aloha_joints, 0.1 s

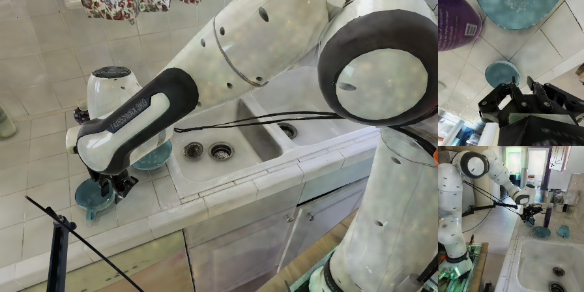R joints 20 11 15 -124 14 143 -96, 482 363 58, 4 26 -96, -87 -47 -16, 37. Camera -20 378 659, 58 -41 -71, -58 -81 0
[0.346, 0.188, 0.253, -2.161, 0.251, 2.504, -1.675, 0.42]

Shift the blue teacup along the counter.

[0.357, 0.221, 0.256, -2.163, 0.243, 2.567, -1.660, 0.42]
